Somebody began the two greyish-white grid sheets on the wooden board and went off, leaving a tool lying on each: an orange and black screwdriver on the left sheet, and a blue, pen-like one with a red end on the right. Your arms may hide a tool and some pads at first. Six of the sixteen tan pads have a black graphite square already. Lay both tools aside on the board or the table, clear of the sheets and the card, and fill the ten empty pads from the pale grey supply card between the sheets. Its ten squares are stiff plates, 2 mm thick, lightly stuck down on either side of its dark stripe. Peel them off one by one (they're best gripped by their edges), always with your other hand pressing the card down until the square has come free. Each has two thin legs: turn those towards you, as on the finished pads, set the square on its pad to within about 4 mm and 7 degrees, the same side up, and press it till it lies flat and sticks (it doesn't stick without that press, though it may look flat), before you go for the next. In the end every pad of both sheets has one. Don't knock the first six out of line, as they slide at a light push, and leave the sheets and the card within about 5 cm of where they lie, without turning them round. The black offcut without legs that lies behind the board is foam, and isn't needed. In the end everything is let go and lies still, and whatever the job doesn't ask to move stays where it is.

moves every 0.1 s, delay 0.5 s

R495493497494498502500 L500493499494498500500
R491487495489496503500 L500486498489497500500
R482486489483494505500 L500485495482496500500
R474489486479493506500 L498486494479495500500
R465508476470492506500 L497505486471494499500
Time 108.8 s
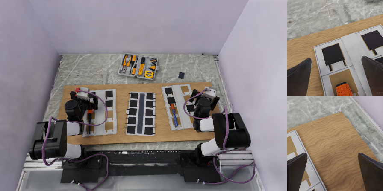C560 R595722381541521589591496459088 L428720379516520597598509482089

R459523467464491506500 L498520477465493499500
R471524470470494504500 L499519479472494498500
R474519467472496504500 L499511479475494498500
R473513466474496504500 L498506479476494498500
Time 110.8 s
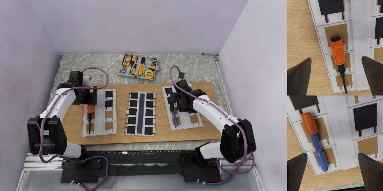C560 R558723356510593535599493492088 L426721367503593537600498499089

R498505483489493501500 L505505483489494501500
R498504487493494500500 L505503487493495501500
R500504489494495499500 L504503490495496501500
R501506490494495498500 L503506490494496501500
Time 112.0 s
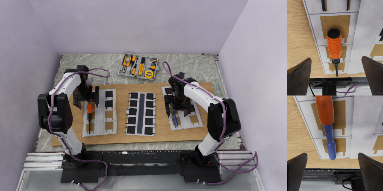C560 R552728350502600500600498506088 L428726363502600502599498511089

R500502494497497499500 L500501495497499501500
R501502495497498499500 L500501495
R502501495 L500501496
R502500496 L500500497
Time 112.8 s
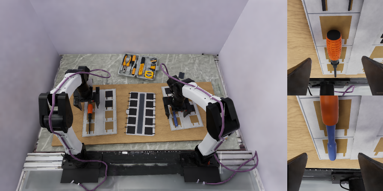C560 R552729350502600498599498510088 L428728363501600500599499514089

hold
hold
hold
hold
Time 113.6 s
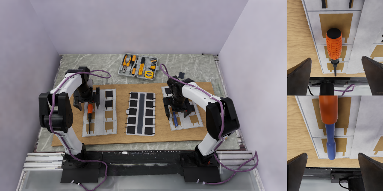C560 R552729349503600497599498511088 L428728362501600499599500514089

R497510503503500502494 L498512506504500500500
R496509505504500502500 L497510509505500500500
R495506507505500502500 L497507510505500500500
R496508506505500502500 L497508510505500500500
R496510505504500502500 L498509509505501500500
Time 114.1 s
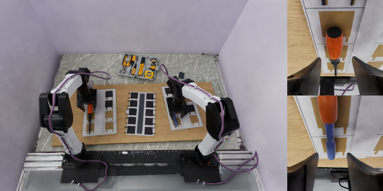C560 R553730348503600496599497511049 L428729360501600497599500514054

R497508505504500502500 L498507508505501500500
R496505507504500502500 L498505508504501500500
R496504508504500502500 L498503510505500500500
R496503507504500502500 L498501510504500500500
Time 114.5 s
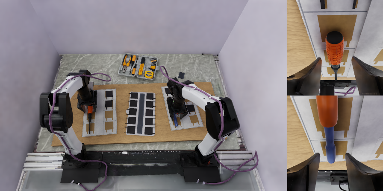C560 R552732348503600497599498511045 L428732360501600498599500514054

R497503505503500502500 L498501508504500500500
R498503504503500501500 L498500507503501500500
R498503504 L498500507503501500500
R498502504 L498500506
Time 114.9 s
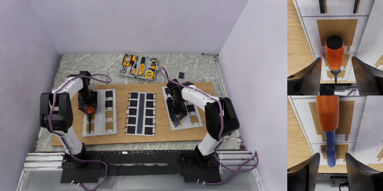C560 R552734348502600498599498511045 L428734360501600500599499514054

R498501504 L498500506
R498500503 L499500504
R498500502 L499500503
hold
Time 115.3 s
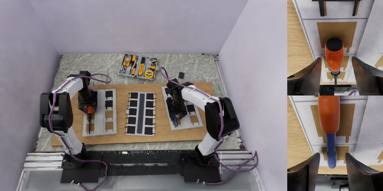C560 R552734348502600499599499511045 L428734361501600500599499514054

hold
hold
hold
R501499499500501500462 L499500500500499500460
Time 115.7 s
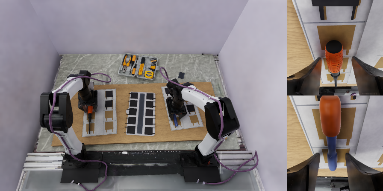C560 R552735349501600501599499511045 L428734362501600502599499513054

R501499499500501500462 L500500500500499500460
R501499499500500500474 L500500500500499500471
R500499500500500500491 L500500500500499500490
R500499500500500500491 L500500500500499500490
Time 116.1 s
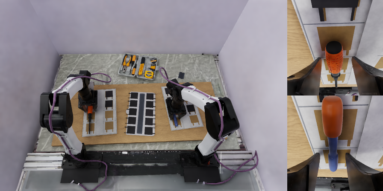C560 R551735350501600501599499512045 L428734362501600503599499512054

R500499500500500500491 L500499500500499500490
R499487503502500501490 L500487504502500500490
R497475507504500502490 L500475508505500500490
R508470507503500502490 L494474506505500500490
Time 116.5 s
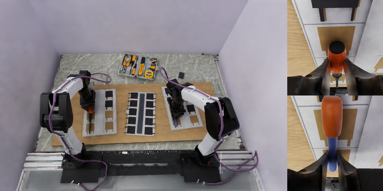C560 R551735349501600501599499512017 L428734362501600503599499512023

R518467507502500501490 L488476503504500500490
R533475508 L484480497
R545482509 L484483496501501500490
R544488509 L487484497
R544490510500497498490 L487485498502502500490
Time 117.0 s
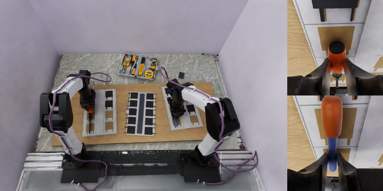C560 R551732350500600503599500512017 L428733364501600504599499513023

R543490512501496499490 L485485500503502500490
R545491514502496499490 L483486501503502500490
R547491516502496499490 L482486501503503501490
R547493516502495498490 L483487501503503501490
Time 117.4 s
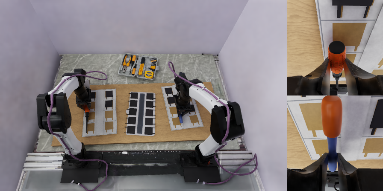C560 R562727352500600503600500508017 L423731362500600503599499515023

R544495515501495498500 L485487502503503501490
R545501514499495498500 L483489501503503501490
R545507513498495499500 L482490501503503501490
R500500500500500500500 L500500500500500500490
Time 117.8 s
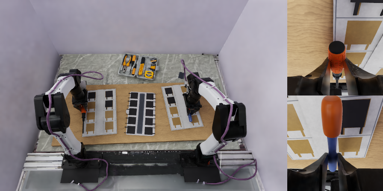C560 R573727354500600502600500507013 L418731361500600502599499516023

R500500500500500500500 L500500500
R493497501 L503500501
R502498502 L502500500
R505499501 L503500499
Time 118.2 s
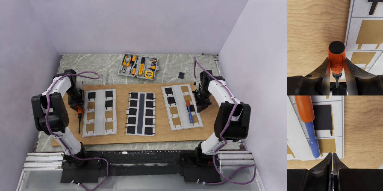C560 R585726357501600504600499508002 L413731361500600502599499515023

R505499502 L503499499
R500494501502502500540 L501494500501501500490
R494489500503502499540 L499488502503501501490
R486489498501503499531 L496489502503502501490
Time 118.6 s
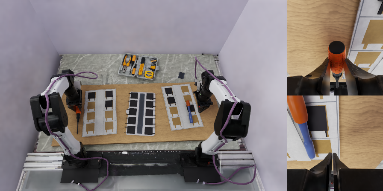C560 R586726357501600503600499509002 L412731360500600502599499516023

R479491495 L494489502503502501490
R476495492497502500500 L492490502503502501490
R477498492496502500500 L491491502503502501490
R485499492495503500500 L492492503502502501490
